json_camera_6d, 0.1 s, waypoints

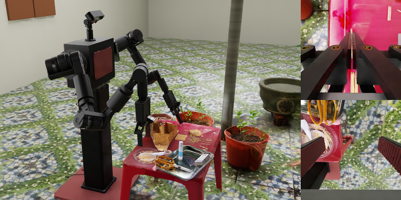R -29 201 1501, 3 93 36, -36 34 -87, 86. L 206 145 2113, 44 89 15, -36 33 -88, 1. Camera 886, 0 -94 -34
{"right": {"position": [-0.029, 0.201, 1.501], "rotation": [0.932, 0.106, -0.346, -0.361, 0.341, -0.868], "gripper": 0.086}, "left": {"position": [0.206, 0.145, 2.113], "rotation": [0.825, -0.329, -0.459, -0.357, 0.326, -0.875], "gripper": 0.001}}

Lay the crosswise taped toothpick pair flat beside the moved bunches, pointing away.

{"right": {"position": [-0.029, 0.201, 1.501], "rotation": [0.932, 0.106, -0.346, -0.361, 0.342, -0.868], "gripper": 0.086}, "left": {"position": [0.205, 0.147, 2.115], "rotation": [0.827, -0.329, -0.456, -0.354, 0.325, -0.877], "gripper": 0.000}}
